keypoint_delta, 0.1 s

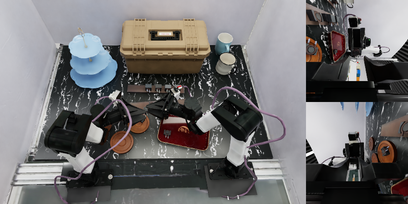R -13 809 427, -93 4 37, 2 100 -6, 31. L -47 806 397, 91 1 41, 0 -100 3, 49. Camera 946, 0 87 49, 100 0 0

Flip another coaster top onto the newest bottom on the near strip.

R509493509497524498502502501 L500500500500495500500504500
